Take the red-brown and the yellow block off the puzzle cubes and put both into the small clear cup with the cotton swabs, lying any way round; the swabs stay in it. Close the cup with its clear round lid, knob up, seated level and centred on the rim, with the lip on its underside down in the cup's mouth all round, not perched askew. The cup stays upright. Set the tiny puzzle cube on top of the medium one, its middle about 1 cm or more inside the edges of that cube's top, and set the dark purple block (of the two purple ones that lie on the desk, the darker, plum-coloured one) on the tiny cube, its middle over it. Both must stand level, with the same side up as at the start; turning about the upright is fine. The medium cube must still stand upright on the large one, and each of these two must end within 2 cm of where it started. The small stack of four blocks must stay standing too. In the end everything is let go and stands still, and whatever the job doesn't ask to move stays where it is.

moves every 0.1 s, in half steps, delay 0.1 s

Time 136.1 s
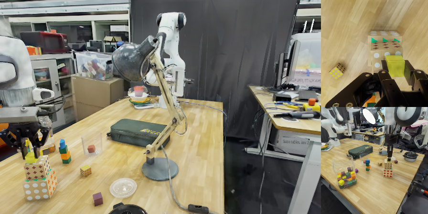C518 R400582383500600500402499481027e386430308

R501500498500500500475
R499500497500500500475
R499500497500500500475
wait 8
R499482502
R501464504
R511452529
R522442554
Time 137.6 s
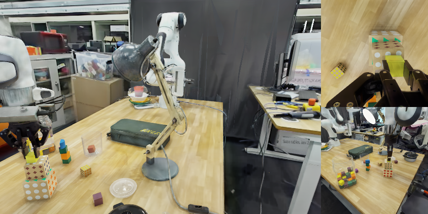C518 R401582384500600500402500482025e386430308

R525444563
R530456574
R532470580
R536484588
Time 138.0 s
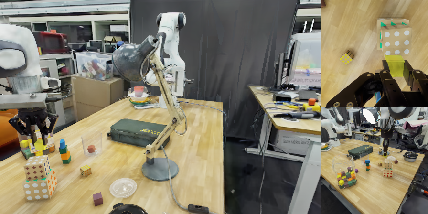C518 R404574392501600501402501483025e386430308

R529496571495496503490
R531504576495496503490
R534508581495496503490
R539508591495496503490
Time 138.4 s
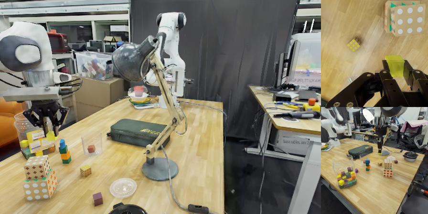C518 R408573403501600501401501483025e388432313

R532506574495496503490
R534510579495496503490
R536512582495496503490
R539514591495496503490
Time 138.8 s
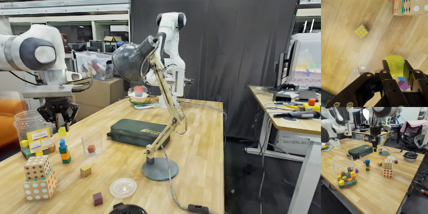C518 R413573414501600501401501484025e391437321

R532512574495496503490
R532518579495496503490
R533520583497494501490
R534520587497494501490
